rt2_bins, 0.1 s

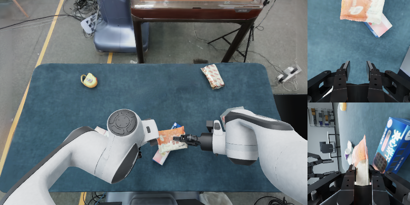R 376 -148 114, 18 89 -42, -8 -41 -91, 16. L 354 31 166, 0 0 -100, -97 -24 0, 32. Camera 240 -35 874, 39 -2 -92, -3 -100 0

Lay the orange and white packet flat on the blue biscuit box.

0 128 129 128 128 128 128 255 128 129 128 128 128 128 160
